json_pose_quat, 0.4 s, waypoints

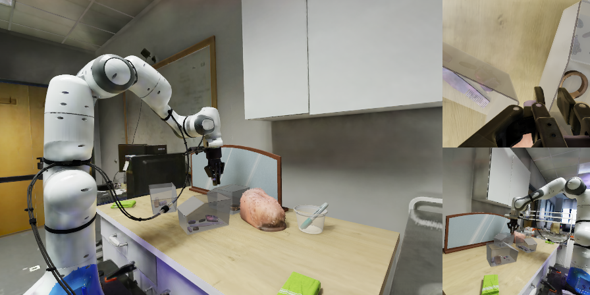R 578 10 150, 7 -3 -100, 99 16 6, 22. Camera -133 -703 352, 72 69 -4, 69 -72 -3
{"arm": {"position": [0.578, 0.010, 0.150], "rotation": [0.036, 0.648, 0.761, 0.010], "gripper": 0.022}}

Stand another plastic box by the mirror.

{"arm": {"position": [0.507, 0.011, 0.171], "rotation": [0.011, 0.340, 0.940, -0.035], "gripper": 0.032}}
